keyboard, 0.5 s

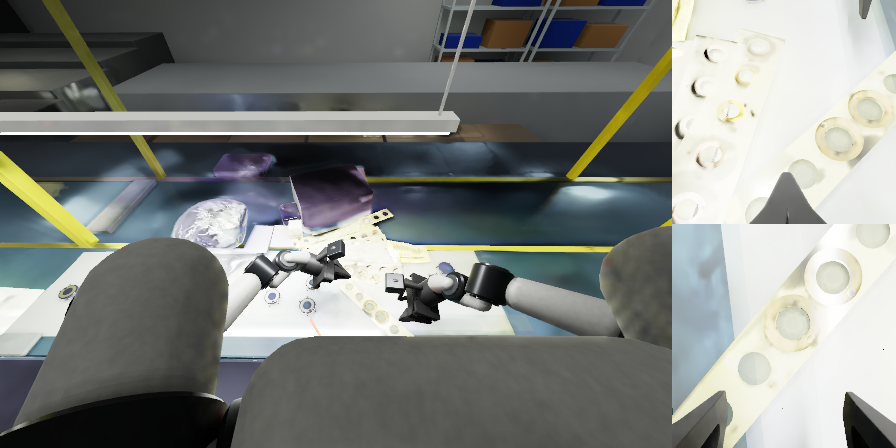R 170 597 273, -42 91 5, 13 0 99, 53. L 28 587 364, 85 53 -1, -1 1 -100, 0. Base. Camera 684, 0 72 70, 100 1 0

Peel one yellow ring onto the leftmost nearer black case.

R> a13 f9 w1 k1 l6 L> d13 f42 w19 k1 q1
